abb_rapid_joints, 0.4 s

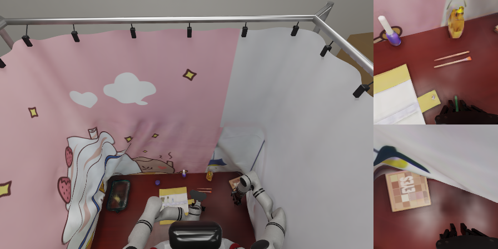R joints 37 88 -112 -72 56 87 106, 340 -289 70, 0 0 -100, -98 -18 0, 15. L joints -69 -124 156 66 149 61 -262, 332 -58 20, 40 -14 -90, -33 -94 0, 17. Camera -56 33 1316, 64 -2 -77, -3 -100 0
T_ROB_R: MoveAbsJ [37.0,88.0,-111.6,-72.5,56.3,87.3,106.5], vmax, fine, tool0;
T_ROB_R: g_MoveTo 14.8;
T_ROB_L: MoveAbsJ [-69.5,-123.6,156.3,65.9,149.3,61.1,-262.3], vmax, fine, tool0;
T_ROB_L: g_MoveTo 16.5;

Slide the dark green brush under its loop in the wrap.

T_ROB_R: g_MoveTo 15.2;
T_ROB_L: MoveAbsJ [-69.3,-125.1,157.3,63.2,149.7,59.3,-262.5], vmax, fine, tool0;
T_ROB_L: g_MoveTo 8.2;
